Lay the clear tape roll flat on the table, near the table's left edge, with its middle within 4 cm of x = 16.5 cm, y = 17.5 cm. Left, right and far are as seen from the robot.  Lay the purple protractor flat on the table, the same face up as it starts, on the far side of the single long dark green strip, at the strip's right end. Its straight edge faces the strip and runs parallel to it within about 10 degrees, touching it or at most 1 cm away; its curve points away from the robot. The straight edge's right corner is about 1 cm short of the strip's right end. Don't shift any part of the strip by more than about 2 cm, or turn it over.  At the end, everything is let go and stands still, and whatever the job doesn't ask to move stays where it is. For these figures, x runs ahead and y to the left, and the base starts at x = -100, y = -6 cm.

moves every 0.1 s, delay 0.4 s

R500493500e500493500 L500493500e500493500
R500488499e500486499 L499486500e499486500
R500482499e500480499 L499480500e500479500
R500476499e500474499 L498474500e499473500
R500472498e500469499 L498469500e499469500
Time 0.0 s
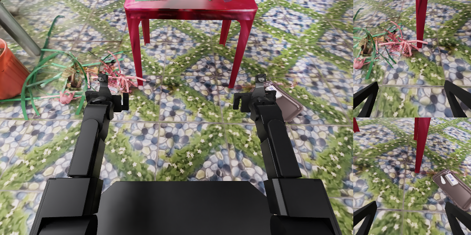C559 R575631351509550586599486498099e580611233 L437632352490553584599514503099e432610234

R500467498e500466499 L499465500e499465500
R499463499e500462499 L499461501e500461500
R499460500e499458499 L499458501e500457500
R500461500e499454499 L499458501e500454500
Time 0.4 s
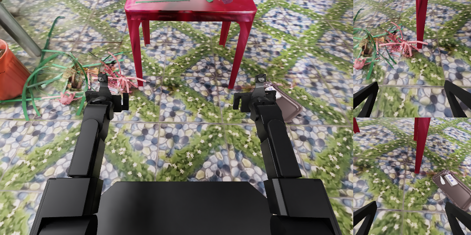C559 R575631351509550586599486498099e580611233 L437632352490553584599514503099e432611234

R500461500e498450499 L498458501e500450500
R500460500e497446499 L497458502e501446499
R500459501e496443499 L497457502e502442499
R500459501e495439498 L497456503e503439499
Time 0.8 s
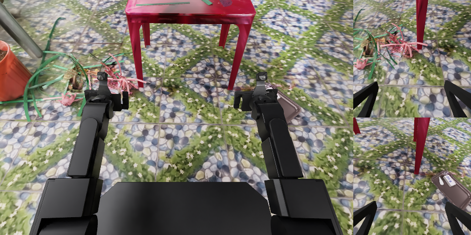C559 R575628351509551585599486498099e580611233 L437629352490554584599513503099e432611234

R500458502e494435498 L498455503e505435499
R499465502e493439498 L498462504e506438499
R499472502e491442497 L498468504e507442499
R500472501e491438496 L498467503e507438499
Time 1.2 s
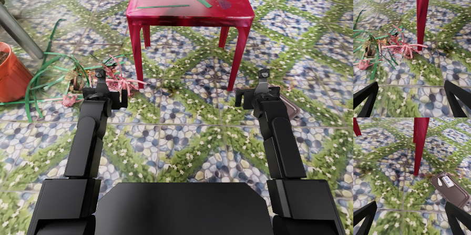C559 R575625351509551585599486498099e581611233 L437626351490554583599513503099e431610234

R500474500e491441496 L498469503e507441499
R500471500e491438496 L498465503e507437499
R500474500e491440496 L498469503e507440499
R500470500e491437496 L497465504e507436499
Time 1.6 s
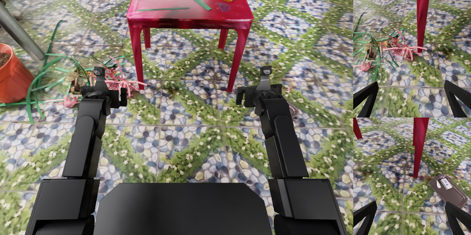C559 R575622351509550586599486498099e582610234 L437624351490553584599514503099e430610235

R500473500e491439496 L497468503e507439499
R500476501e491443496 L497470504e507442499
R500472500e491438496 L497467503e507438499
R500475500e491441496 L497470503e507441499
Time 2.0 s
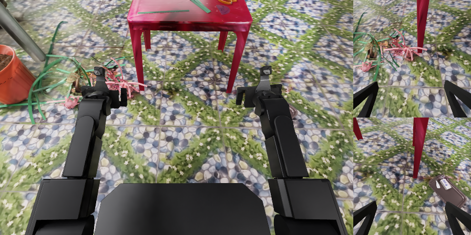C559 R575622351509551586599486498099e582610234 L437624351490554584599514503099e430610235

R500471500e491438496 L497465503e507437499
R500474500e491441496 L497469503e507440499
R500470500e491436496 L497465503e507436499
R500473500e491439496 L497468503e507439499
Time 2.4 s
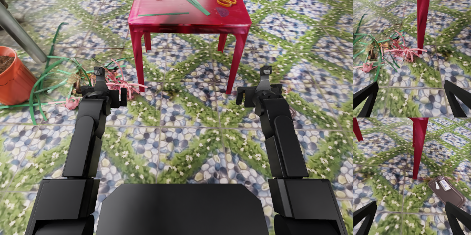C559 R575622351509550586599486498099e582610234 L437624351490554584599514503099e430610235

R500476501e491443496 L498471504e508442499
R500472501e491439496 L498467503e508438499
R500475500e491441496 L497470503e508441499
R500471500e491437496 L498466503e508437499
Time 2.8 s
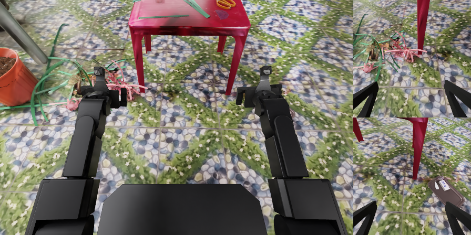C559 R575622351509551586599486498099e582610234 L437624351490554584599514503099e430610235

R500474500e491440496 L497469503e508440499
R500470500e491436496 L498464504e508436499
R500473500e491439496 L497469503e508439499
R500476501e491443496 L498471504e508442499
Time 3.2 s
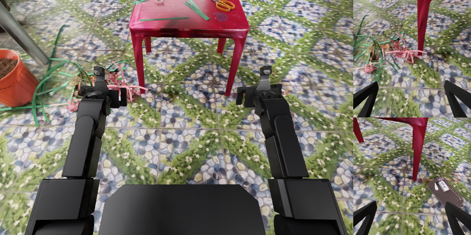C559 R575622351509550586599486498099e582610234 L437624351490554584599514503099e430610235

R500472501e491438496 L497468503e508438498
R500475500e491441496 L497470503e508441499
R500471500e491438496 L498466503e508437499
R500474500e491441496 L498469503e508440499
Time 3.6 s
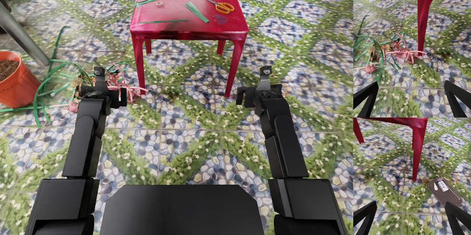C559 R575622351509551586599486498099e582610234 L437624351490554584599514503099e430610235

R500470500e491437496 L498465503e508436498
R500473500e491439496 L497469503e508439498
R500476501e491443496 L498471503e508442498
R500472501e491438496 L497468503e508438498
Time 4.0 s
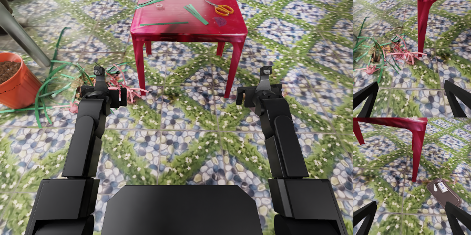C559 R575622351509551586599486498099e582610234 L437624351490554584599514503099e430610235

R500475500e491442496 L497470503e508441499
R500471500e491438496 L497466503e508437498
R500474500e491441496 L497469503e508440498
R500470500e491436496 L497465503e508436498
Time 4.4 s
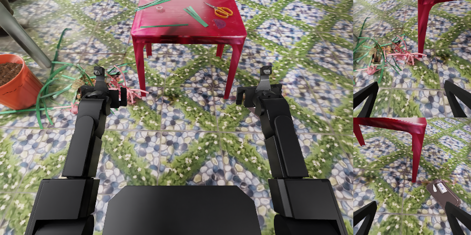C559 R575622351509550586599486498099e582610234 L437624351490553584599514503099e430610235

R500473500e491439496 L497469503e508439498
R500476501e491442496 L497471503e508442499
R500473500e491439496 L497468503e508438498
R500475500e491441496 L497470503e508441499
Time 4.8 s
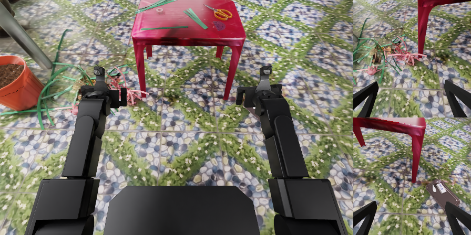C559 R575622351509551586599486498099e582610234 L437624351490554584599514503099e430610235

R500471500e491438496 L498466503e508437498
R500474500e491440496 L497469503e508440498
R500470500e491437496 L497465503e508436499
R500474500e491439496 L497469503e508439499
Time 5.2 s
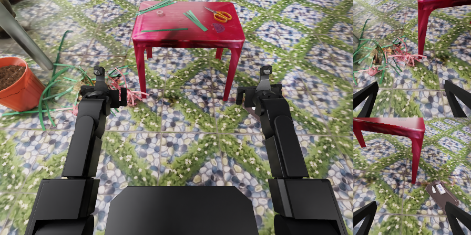C559 R575622351509550586599486498099e582610234 L437624351490553584599514503099e430610235

R500476501e491443496 L497471503e508442499
R500473500e491439496 L497468503e508438499
R500475500e491442496 L497470503e508441499
R500471500e491438496 L497466503e508437498
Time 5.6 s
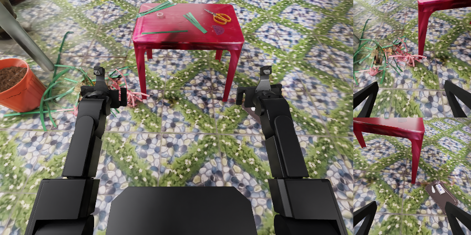C559 R575622351509551586599486498099e582610234 L437624351490554584599514503099e430610235

R500474500e491441496 L497469503e508440498
R500470500e491437496 L497465503e508436499
R500474500e491440496 L497469503e508439498
R500476501e491443496 L497472503e508442498
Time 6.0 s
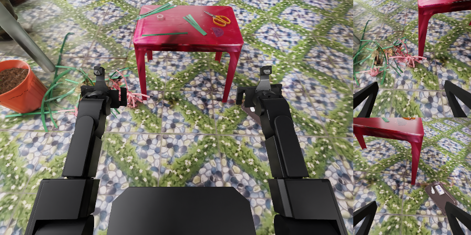C559 R575622351509550586599486498099e582610234 L437624351490553584599514503099e430610235

R500473500e491439496 L497468503e508438498
R500475500e491441496 L497470502e508441499
R500471500e491438496 L497466503e508437498
R500475500e491441496 L497470503e508440499
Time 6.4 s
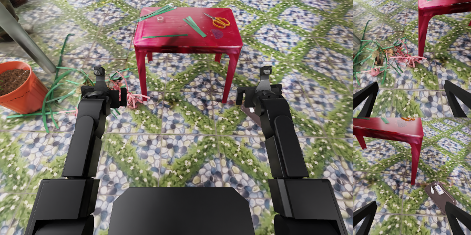C559 R575622351509551586599486498099e582610234 L437624351490554584599514503099e430610235

R500470500e491437496 L497465503e508436499
R500473500e491440496 L497469503e508439498
R500476501e491443496 L497471503e508442498
R500472501e491439496 L497468503e508438499
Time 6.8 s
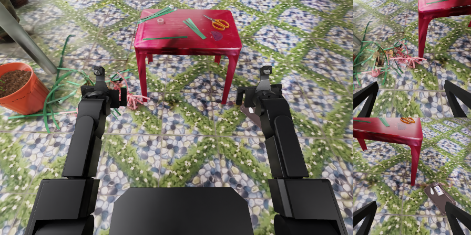C559 R575622351509551586599486498099e582610234 L437624351490554584599514503099e430610235

R500475500e491441496 L498470503e508441499
R500471500e491438496 L497466503e508437498
R500474500e491441496 L497469503e508440499
R500470501e491436496 L497465503e508436498
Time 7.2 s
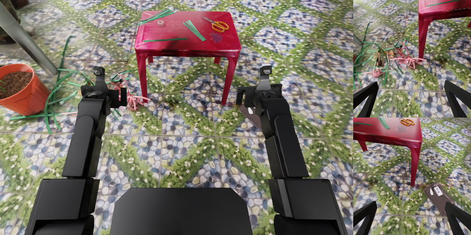C559 R575622351509550586599486498099e582610234 L437624351490553584599514503099e430610235

R500474500e491440496 L497469503e508439498
R500476501e491443496 L497472503e508442498
R500473500e491438496 L497468503e508438498
R500475500e491441496 L497471502e508441499
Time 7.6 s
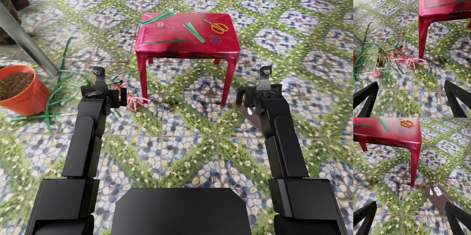C559 R575622351509551586599486498099e582610234 L437624351490554584599514503099e430610235

R500471500e491438496 L497466503e508437498
R500474500e491441496 L497470503e508440499
R500470500e491437496 L497465503e508436498
R500474500e491440496 L497469503e508439498
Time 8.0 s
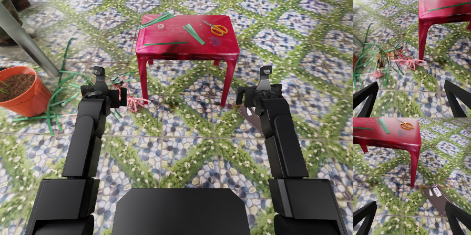C559 R575622351509550586599486498099e582610234 L437624351490553584599514503099e430610235

R500476501e491442496 L497471503e508442498
R500476500e491441496 L497471503e508441498
R500478500e491444496 L497473502e508444498
R500481500e491447496 L498476502e508447499
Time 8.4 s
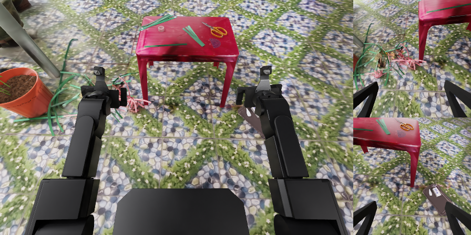C559 R575622351509551586599486498099e582610234 L437624351490554584599514503099e430610235

R500484499e491450496 L498480502e508450499
R501485499e491453496 L497482501e507453499
R501486499e492456496 L498482501e507456499
R500486499e492459497 L498482500e507459499
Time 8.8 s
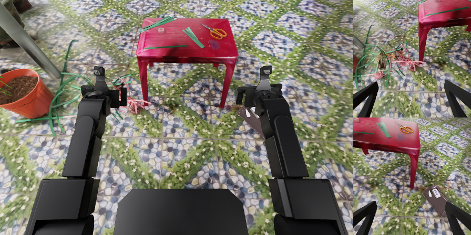C559 R575622351509550586599486498099e582610234 L437624351490553584599514503099e430610235

R500485499e493462497 L499482501e507462499
R501484499e494464497 L500483501e507464499
R501484499e495467498 L500484500e505467499
R501485499e496470498 L500483500e504470499
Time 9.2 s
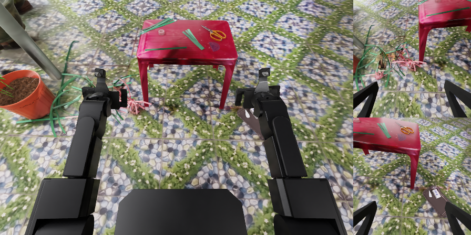C559 R575625352508550586599486498099e581610234 L437626352490553584599514503099e430610235

R500485499e497472498 L500482500e503472499
R500485498e498475498 L501484500e503475499
R500484499e499478498 L500484500e502478499
R500483500e499481499 L499484499e501481499
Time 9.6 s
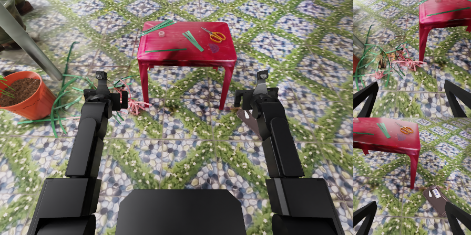C559 R575628352509550586599487498099e581611233 L436629352490553584599514503099e431610235

R500484501e499484500 L500485499e500483499
R500487501e499487500 L500488500e500486499
R500490501e499489500 L501490500e500489500
R500493501 L500494500
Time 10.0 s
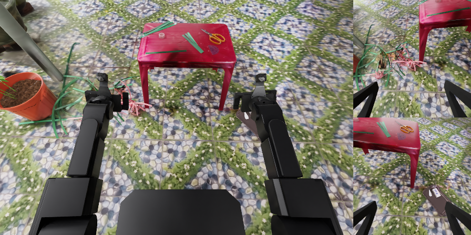C559 R575630351509551586599487498099e580611233 L437631352490554584599513503099e432611235

R500496501 L500497500
R500498501 L500498500
R500498501
R500497501
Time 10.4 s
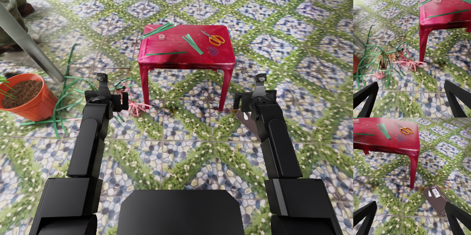C559 R575630351509551586599487498099e580611233 L436631352490554584599513503099e432611235

R500497501 L500498501
R500498501
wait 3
R500498500
hold
hold
B505500500
B510500500
B515500500
B519500500
B520500500
B521500500
B521500500
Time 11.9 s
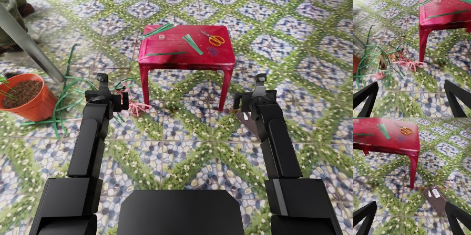C559 R575630351509551586599487498099e580611233 L437631352490554584599513503099e432611235

B520500500
B520500500
B520500500
B520500500
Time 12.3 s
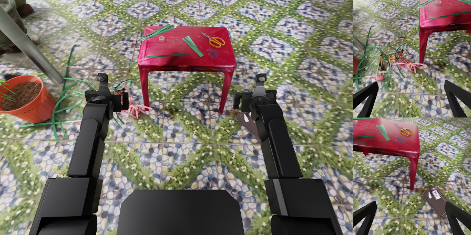C559 R575630351509551586599486498099e580611233 L437631352490554584599513503099e432611235

B521500500
B521500500
B521500500
B521500500
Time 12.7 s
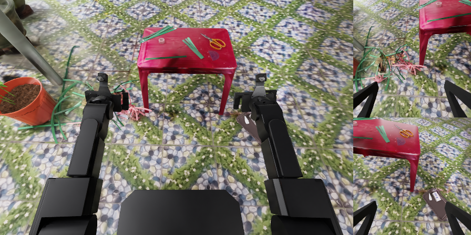C559 R575630351509551586599486498099e580611233 L437631352490554584599513503099e432611235

B520500500
B520500500
B520500500
B520500500
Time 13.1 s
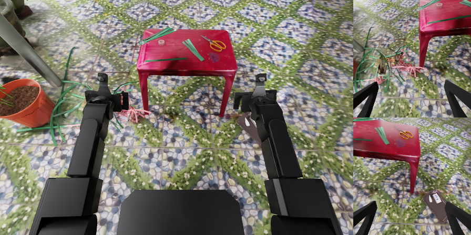C559 R575630351509551586599486498099e580611233 L437631352490554584599514503099e432611235

B520500500
B521500500
B521500500
B521500500
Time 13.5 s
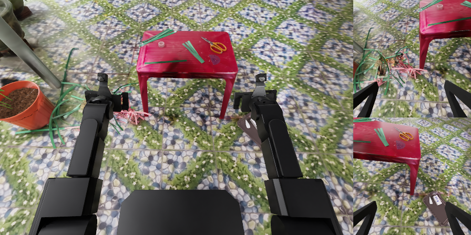C559 R575630351509551586599486498099e580611233 L437631352490554584599514503099e432611235

B520500500
B520500500
B520500500
B520500500
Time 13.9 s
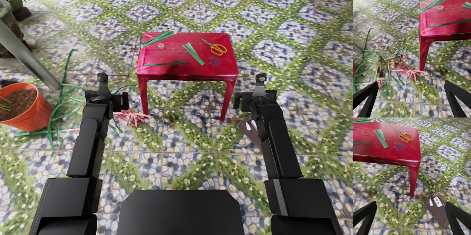C559 R575630351509551586599486498099e580611233 L436631352490554584599514503099e432611234

B520500500
B521500500
B521500500
B521500500
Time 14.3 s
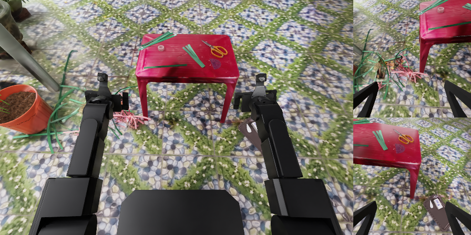C559 R575630351509551586599486498099e580611233 L436631352490554584599514503099e432611235

B521500500
B520500500
B520500500
B520500500
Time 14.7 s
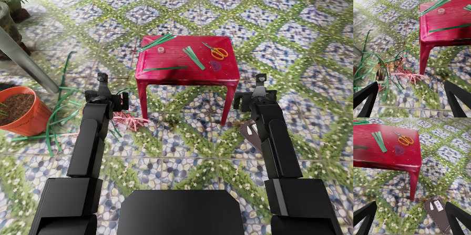C559 R575630351509551586599486498099e580611233 L436631352490554584599514503099e432611235

B520500500
B521500500
B521500500
B521500500
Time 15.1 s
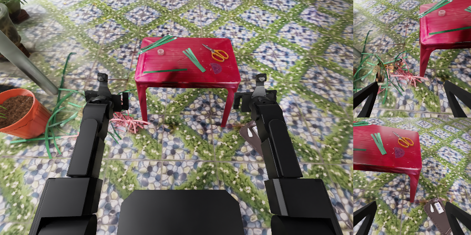C559 R575630351509551586599486498099e580611233 L436631352490554584599514503099e432611235

B520500500
B520500500
B520500500
B520500500
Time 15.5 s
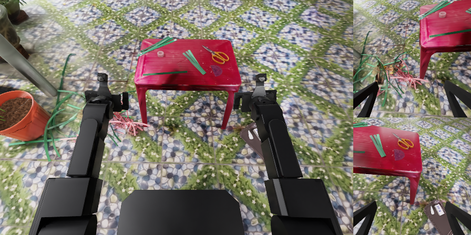C559 R575630351509551586599486498099e580611233 L436631352490554584599514503099e432611234

B520500500
B521500500
B521500500
B521500500
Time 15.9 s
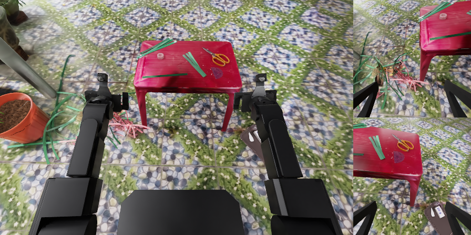C559 R575630351509551586599486498099e580611233 L436631352490554584599514503099e432611235

B521500500
B520500500
B520500500
B520500500
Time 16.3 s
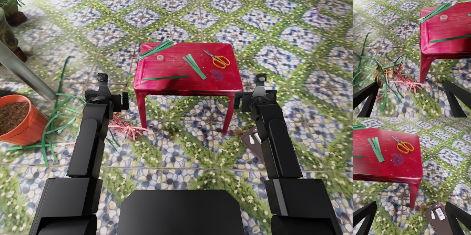C559 R575630351509551586599486498099e580611233 L436631352490554584599514503099e432611235

B520500500
B520500500
B520500500
B521500500
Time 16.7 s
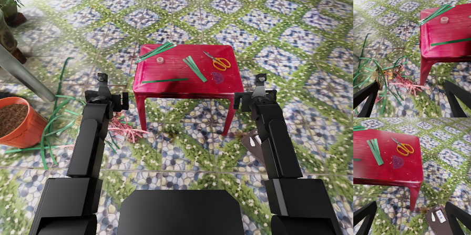C559 R575630351509551586599486498099e580611233 L436631352490554584599514503099e432611235

B521500500
B521500500
B521500500
B520500500
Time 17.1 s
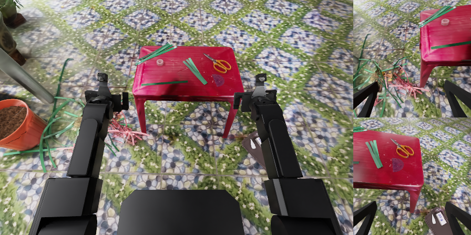C559 R575630351509551586599486498099e580611233 L436631352490554584599514503099e432611235

B520500500
B520500500
B520500500
B520500500
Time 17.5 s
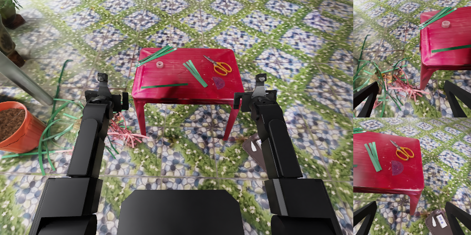C559 R575630351509551586599486498099e580611233 L436631352490554584599514503099e432611235

B521500500
B521500500
B521500500
B521500500
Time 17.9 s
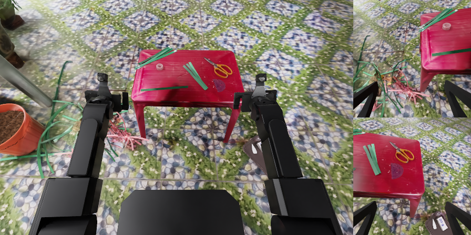C559 R575630351509551586599486498099e580611233 L436631352490554584599514503099e432611235

B520500500
B520500500
B520500500
B520500500
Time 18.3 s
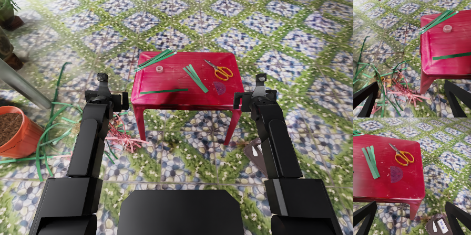C559 R575630351509551586599486498099e580611233 L436631352490554584599514503099e432611234

B520500500
B520500500
B520500500
B521500500
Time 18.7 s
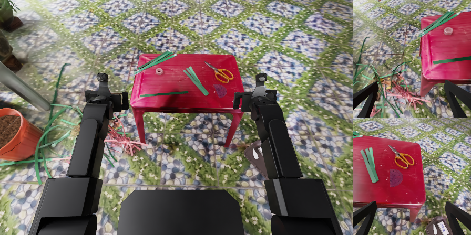C559 R575630351509551586599486498099e580611233 L436631352490554584599514503099e432611235

B521500500
B521500500
B521500500
B520500500
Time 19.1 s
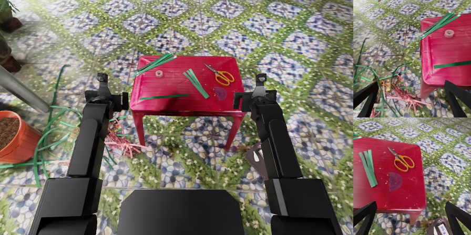C559 R575630351509551586599486498099e580611233 L436631352490554584599514503099e432611235

B520500500
B520500500
B520500500
B520500500
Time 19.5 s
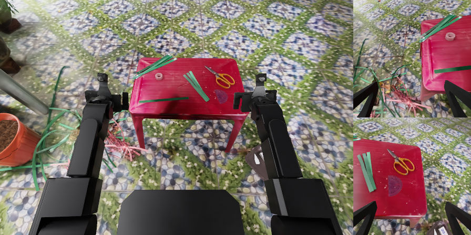C559 R575630351509551586599486498099e580611233 L436631352490554584599514503099e432611235

B521500500
B521500500
B521500500
B521500500
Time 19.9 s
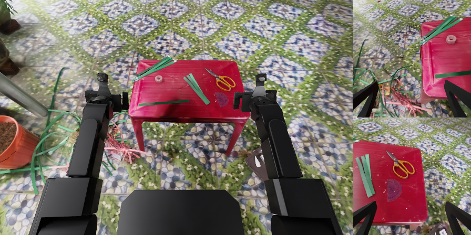C559 R575630351509551586599486498099e580611233 L436631352490554584599514503099e432611235

B520500500
B520500500
B520500500
B520500500
